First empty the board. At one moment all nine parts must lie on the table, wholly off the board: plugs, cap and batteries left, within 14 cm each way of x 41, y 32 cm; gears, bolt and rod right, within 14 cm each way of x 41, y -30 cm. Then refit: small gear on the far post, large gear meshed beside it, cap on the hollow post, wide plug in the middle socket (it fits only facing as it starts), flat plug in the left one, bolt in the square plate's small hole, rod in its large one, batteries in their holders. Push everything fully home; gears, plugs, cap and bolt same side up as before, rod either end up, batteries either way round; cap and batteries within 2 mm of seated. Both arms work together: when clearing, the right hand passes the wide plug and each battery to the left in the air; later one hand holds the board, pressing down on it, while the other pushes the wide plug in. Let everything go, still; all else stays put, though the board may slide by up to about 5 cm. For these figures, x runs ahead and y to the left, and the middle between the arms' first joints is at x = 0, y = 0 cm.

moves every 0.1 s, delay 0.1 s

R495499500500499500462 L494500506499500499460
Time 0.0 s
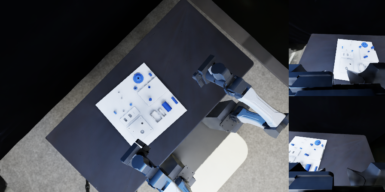C585 R567805310444567548566500576074 L484806214445568548565500576074

R489499500499498499462 L488501513499500499460
R473498497498495498477 L473502530498501498471
R458502493497493496500 L463509543497502496493
R443508483495489493507 L455509560497503496506
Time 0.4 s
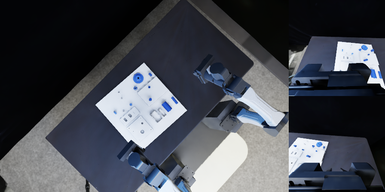C585 R560802309440566546561500579038 L476803222445568549566500575032

R435510476494488492500 L452506569498504497500
R427508470495486493500 L457511569497505497500
R423507467496486493500 L464521563496504495500
R427512462496485492500 L479552546491504490500
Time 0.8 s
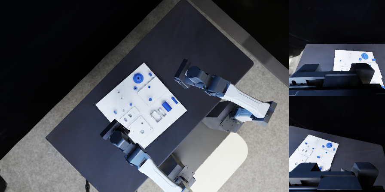C585 R535801299438572531545501589035 L460803245448569551570500572030

R430518459496485490500 L490577533487504486500
R450543458496486486500 L498594520486503486500
R465564458495486484500 L499597515488502488500
R481581467496489485500 L501584510491502491500
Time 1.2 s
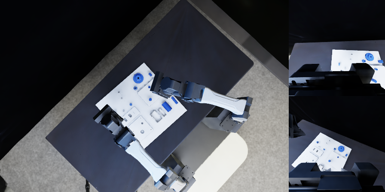C585 R516809285441579517529500596035 L454824254456577546571500570030

R485585476497491489500 L505580504491502492500
R493580486499494492500 L508569499492501492500
R498576490499496493500 L511559496492501492500
R503563493498497493500 L512546495493501493500
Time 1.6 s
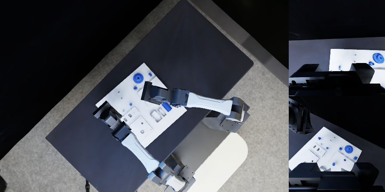C585 R508827281440579514523499597035 L453838256458580543572500570030

R508553493498497492500 L511536496494501494500
R509540493498498492500 L511532496494501494500
R509532493498498492500 L511532496494501494500
R509529493498498493500 L511532496494501494500
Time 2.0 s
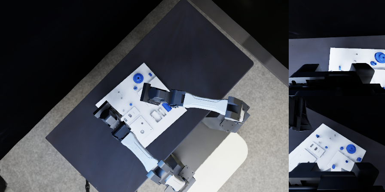C585 R508833281441579514522499597035 L453839256458580543572500570030

R508528493498498493500 L511532496494501494500
R509528493498498493500 L510528495495501495500
R509528493498498493500 L507518496496501497500
R507524494498498494500 L503506498
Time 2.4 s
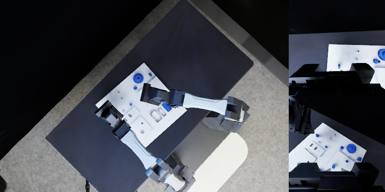C585 R509836280443581514522499598035 L456847255463584539572500569030

R504516496498499496500
R501505498 L500497500
L499497500
L499498500
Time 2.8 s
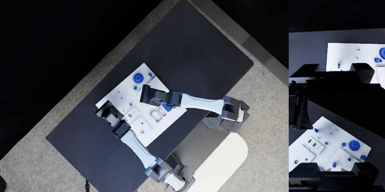C585 R510841279446583512521500598035 L456848255463584539572499569030

L500498500
L500498500
L500498500
L500498500
R500498501 L500498500
L500498500
L500498500
hold
R499507499500500499500 L500506505500498499500
R497516497 L500515509500497499500
R497527496500500498500 L499521512500496500500
R500538495500500496500 L498527512500495500500
R500538497500500497500 L498523506499495499500
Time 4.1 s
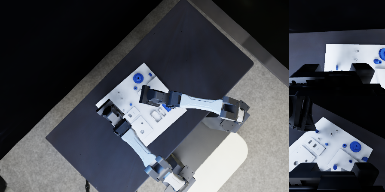C585 R508845278445583511520500598035 L456850259462583541572499569030

R497531500500501499500 L498517500499495499500
R497518501 L497512498499496499500
R499510501 L497510497499496499500
R500507501 L498510497499497499500
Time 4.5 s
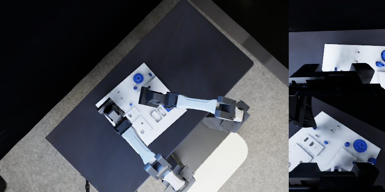C585 R508851278445583511519500598035 L457852259461583540571499570030

R500507501 L498510497499497499500
R501507501 L498509497499498499500
R501506500 L499508497
R501503500 L499504498
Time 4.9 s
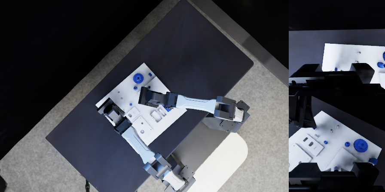C585 R508853278446583511520500598035 L456854259461584539570499571030

L499501499
hold
hold
R500499500501500500472 L499499500500500500470
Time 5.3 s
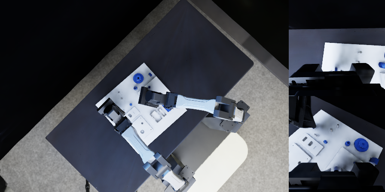C585 R508853277446583511520501598035 L457855259461584538570499572030

R500499500501500500472 L499499500500500500470
R500499501501500500485 L499499501500500500485
R500499500500499500495 L500499501500500500493
R500499500500499501495 L499499501500500500493
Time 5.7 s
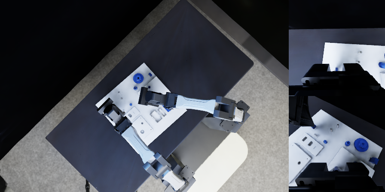C585 R508853277446583511520500598013 L457855259461584538570499572007

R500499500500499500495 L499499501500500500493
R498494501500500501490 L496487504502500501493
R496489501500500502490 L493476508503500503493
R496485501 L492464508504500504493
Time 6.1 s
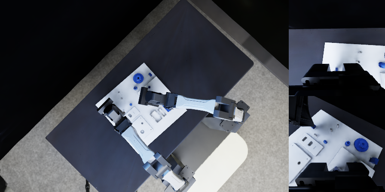C585 R508853277446583511520500598013 L457854259462584538570499572007

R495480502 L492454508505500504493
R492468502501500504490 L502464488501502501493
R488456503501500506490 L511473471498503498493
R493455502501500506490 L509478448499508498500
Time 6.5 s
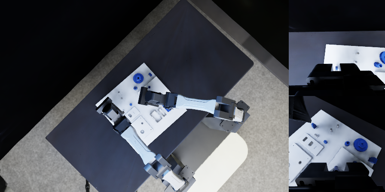C585 R508851277447584511520500598013 L458850257463586536570500571000

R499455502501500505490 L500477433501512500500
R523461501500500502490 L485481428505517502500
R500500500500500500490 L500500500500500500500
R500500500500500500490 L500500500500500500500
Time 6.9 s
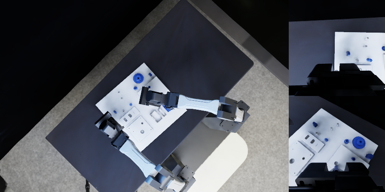C585 R512846277449585511520500598013 L454849235468588535572499569000

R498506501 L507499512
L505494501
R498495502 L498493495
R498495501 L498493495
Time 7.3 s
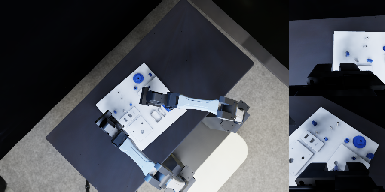C585 R512849277450586511520500598013 L458851240469589535573499568000

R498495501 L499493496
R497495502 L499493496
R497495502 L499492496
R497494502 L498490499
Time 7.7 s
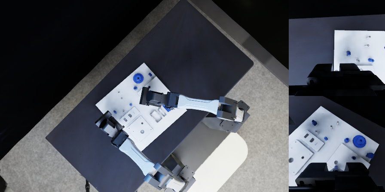C585 R512849277451586510520500598013 L458852239470589534573499569000

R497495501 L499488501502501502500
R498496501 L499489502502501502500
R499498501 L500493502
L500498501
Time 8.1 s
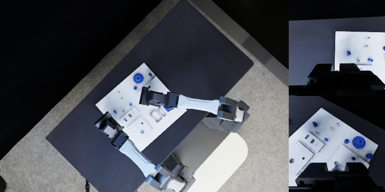C585 R511848277450586511520500598013 L457849239468588535573499569000

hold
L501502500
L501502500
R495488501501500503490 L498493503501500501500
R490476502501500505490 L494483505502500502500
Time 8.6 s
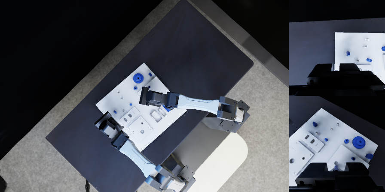C585 R511848277450586511520500598013 L457849239468588536573499568000

R491463502501500506490 L494480507
R493454502501500506490 L493477510502500502500
R523465500500501500490 L492480526503498504530
R549474498499501497490 L493488540504497504530
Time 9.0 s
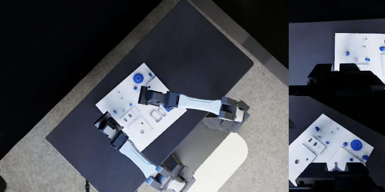C585 R510840277449586511520500598013 L456844240467587537573499568007

R571484503499503497490 L499502550504496504523
R581494510500505498490 L509520556502495502500
R579500519500506501490 L509531539499495499500
R574499523501506504490 L503531522498495499500
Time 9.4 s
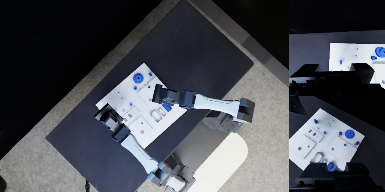C585 R534835280452587514526499597013 L458844255464584541573498568030

R574503525501506505490 L497520510499495500500
R575507525501505504490 L493513505499495501500
R567526521499503501490 L496513502498496500500
R557541517499502500490 L497513502498497500500
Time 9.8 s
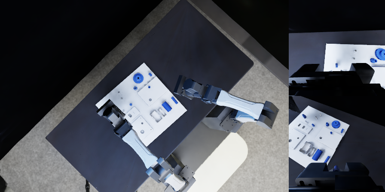C585 R558835291448583521537499593013 L458846257463583541572498569030

R536549508498499500490 L497513502498497500500
R522547502499497500490 L498514501497497499500
R509536497499496501490 L499514501497498499500
R508532494498497499490 L499509502
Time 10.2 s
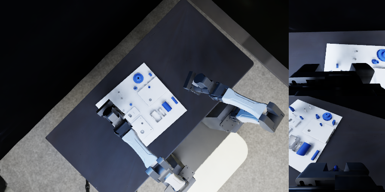C585 R564847296446580524538498593013 L457849257462584539570499571030

R510526492497498497490 L498500503
R510520492496499496490 L498494503
R509514494497499497490 L499494503
R508512494497499498490 L501497501
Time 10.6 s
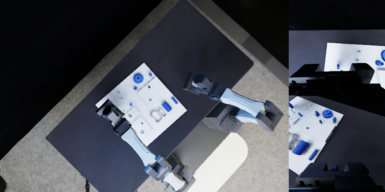C585 R565851295446581522537499593013 L456850257462584538570499572030

R508511494498499498490 L501498501
R507511494498499498490 L501498501
R507510495 L501499501
R504506497
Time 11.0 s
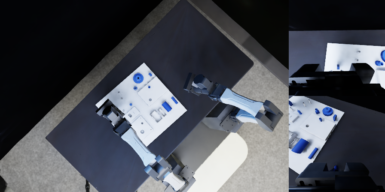C585 R566853294447582521536500593013 L456849257462584538570499572030

R502503499
hold
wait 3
R500503500 L500506504
R500504500 L500513508
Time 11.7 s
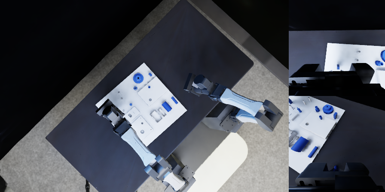C585 R567853294447582520536500593013 L456849257462584538570499572030

R501506499 L499519509
R501506499 L499524509
R501503500 L499519505
R500501500 L499512502
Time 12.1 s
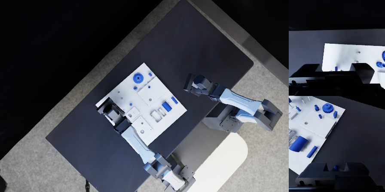C585 R567855294447582520536500593013 L457854260462584539571499571030

R501501500500500499522 L498506500
R501501499500500499522 L498505500
R501501499500500499519 L498505500
L499506499
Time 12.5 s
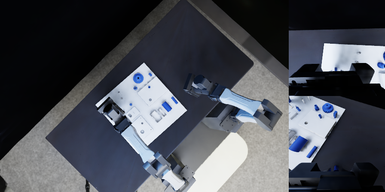C585 R567855294447583520536500593035 L456854260462584539571499571030

L500506498
L500505498
L500504498
L500503498
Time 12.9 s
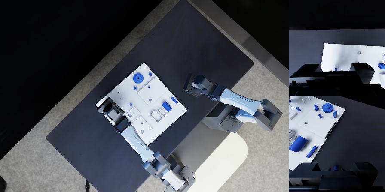C585 R567855294447583520536500593034 L456855260462584539570499571030

R495488504502501502500 L500502499
R490475508503501505500 L501502499
R485455512505501508500 L500502499
R478434516508500511500 L500501499
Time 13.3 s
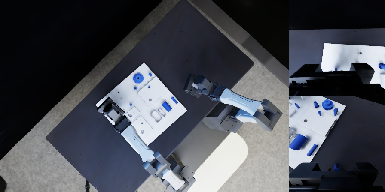C585 R568854293450585518536501593034 L456855260462584539570499571030

R477432515507500510500
R482442510504500506500
R476465508500500501500
R465481509499500498500
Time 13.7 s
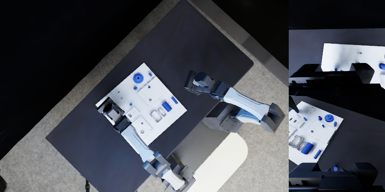C585 R564839295448583520536500593034 L456855260462584538570499571030

R438488510500500500500
R422491508
R410488506502501504500
R407486505503502506500
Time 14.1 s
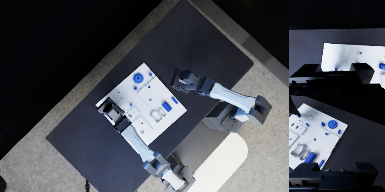C585 R542839297449585516531501595034 L456855260462584538570499571030

R412491503502503505500
R417497501501503503500
R436510501501503502500
R452520500501503502500
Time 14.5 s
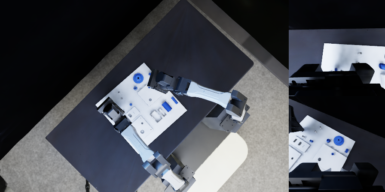C585 R515841296448584516530501595034 L456855260462584538570499571030

R473520501501503502500
R482515503501503503500
R488503503502502504500
R492498502501502503500
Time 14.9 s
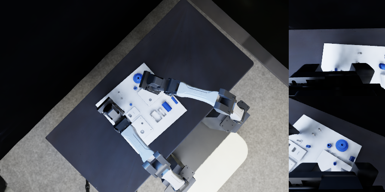C585 R510848296448584517531500595034 L456855260462584538570499571030

R496499500
R496500500
R496500500
R496500500
R496500500
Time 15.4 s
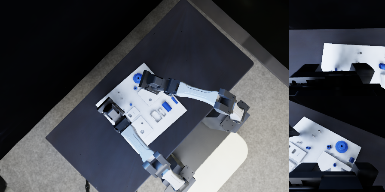C585 R509848297448583517532500595034 L456855260462584538570499571030

R496500499
R496499500
R497498500
R497496501
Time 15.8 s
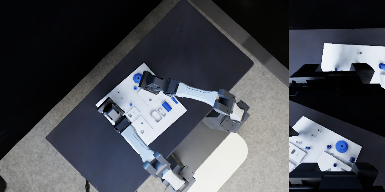C585 R509849296448584518533501594034 L456855260462584538570499571030

R497496501
R498496501
R498497501
R499498500
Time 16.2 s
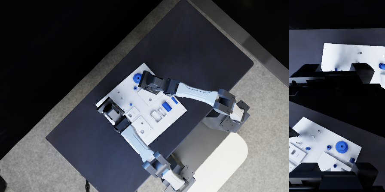C585 R509848296447583518533500594034 L456855260462584538570499571030

hold
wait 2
R496504500 L500500500500500500470
R492510500 L500500500500500500470
R492515500 L500500500500500500485
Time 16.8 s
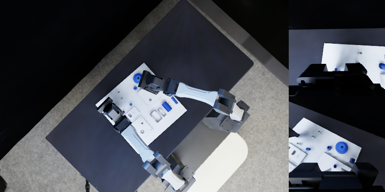C585 R507848297446582518533500594034 L456856260462584538570499571007

R495519499 L501500500500500500493
R499514499 L500500500500500500493
R500507499 L500500499500500500493
R500503500
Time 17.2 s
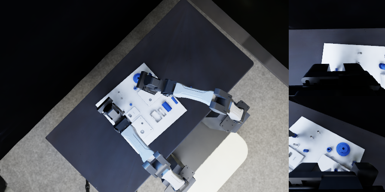C585 R506852296447583518533500595034 L456856260462584538570499571007

R500502500
L498489503502500501493
R500502499 L494477507504500503493
R501502499 L494465507504500503493
R501502500 L493453507505500504493
R501502500 L499457492503502502493
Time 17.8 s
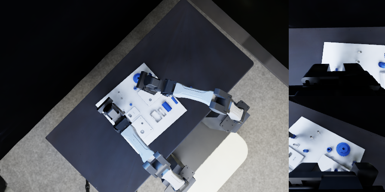C585 R505852296447583518533500595034 L457853259463585537570499571007

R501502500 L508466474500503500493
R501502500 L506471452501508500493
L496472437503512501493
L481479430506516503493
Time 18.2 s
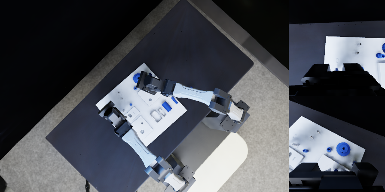C585 R506853296447583518533500595034 L461851246469589534573499569007

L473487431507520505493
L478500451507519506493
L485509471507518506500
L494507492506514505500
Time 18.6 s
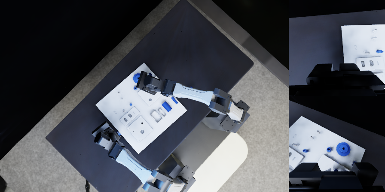C585 R506853296447583518533500595034 L452855224472587541579497561000

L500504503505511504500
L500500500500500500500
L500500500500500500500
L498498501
